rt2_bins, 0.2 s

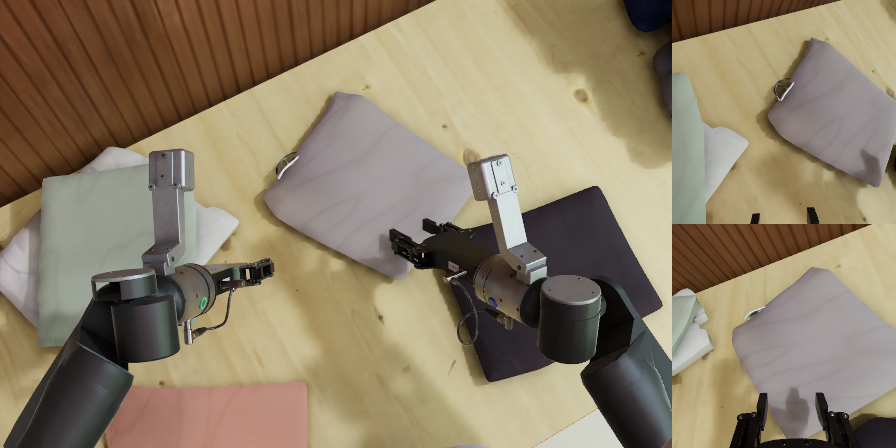R 375 -218 94, 76 21 -62, -6 -92 -39, 45. L 436 -7 97, 23 -47 -85, -48 -82 32, 45. Camera 109 41 1092, 31 -17 -94, -48 -88 0

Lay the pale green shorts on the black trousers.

0 140 149 129 130 131 128 90 141 146 129 132 126 126 87
